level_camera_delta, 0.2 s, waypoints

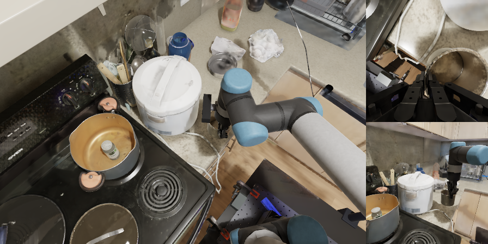R 139 754 364, 0 100 -1, 10 1 100, 4. Camera 874, 0 88 47, 100 0 0

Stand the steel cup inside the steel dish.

R531499567501540500496
